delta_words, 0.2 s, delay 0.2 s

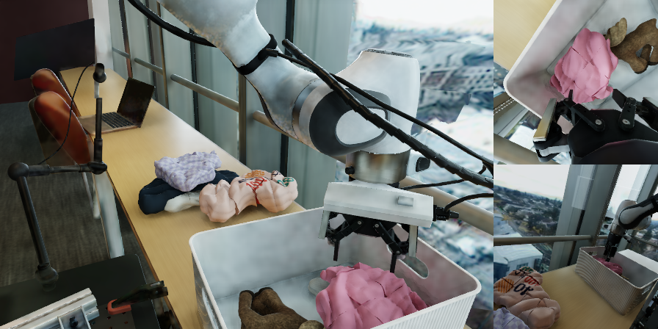R 198 395 501, 2 100 1, -93 2 37, 86. Camera 527, 0 39 92, 100 0 0

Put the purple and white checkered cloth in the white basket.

R left 29 up 103 away 27 tipnear 1 tipleft 1 close 1
